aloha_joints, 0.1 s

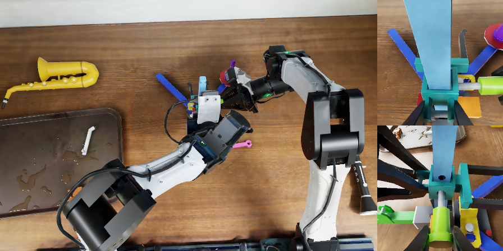R joints 3 132 95 -63 -65 -89, 398 -75 97, -12 90 -42, 99 6 -15, 20. L joints -51 107 63 -7 -43 -36, 367 -16 106, 81 8 -58, 6 -100 -5, 22. Camera 27 35 890, 36 -1 -93, -4 -100 0
[-0.885, 1.868, 1.093, -0.117, -0.747, -0.630, 0.24, 0.056, 2.297, 1.665, -1.102, -1.131, -1.549, 0.21]

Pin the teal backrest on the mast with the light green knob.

[-0.885, 1.868, 1.093, -0.117, -0.747, -0.632, 0.11, 0.060, 2.279, 1.610, -1.020, -1.165, -1.495, 0.08]
